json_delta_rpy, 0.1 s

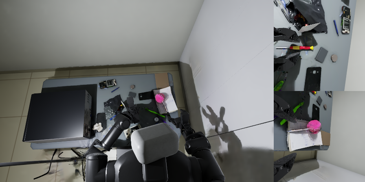R 374 -229 112, 80 13 -59, 16 -99 0, 92. L 447 101 30, 56 12 -82, 21 -98 0, 31. Camera 66 47 1274, 38 0 -92, -5 -100 -2

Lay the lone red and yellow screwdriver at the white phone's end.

{"left": {"position": {"x": 0.5, "y": -0.1, "z": -2.0}, "grip": 0.32}}
